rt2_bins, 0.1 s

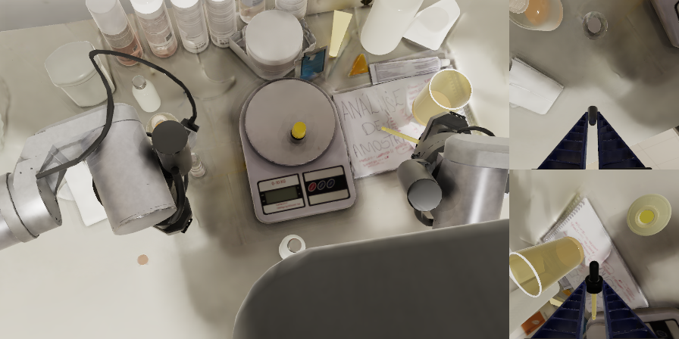R 318 -257 81, 38 -25 -89, -76 46 -46, 22. L 271 164 90, 1 3 -100, -60 -80 -3, 14. Camera 139 37 895, 21 -3 -98, -16 -99 0

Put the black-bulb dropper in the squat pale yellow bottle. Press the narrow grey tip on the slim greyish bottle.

0 127 124 132 122 121 135 255 132 124 131 129 130 128 255
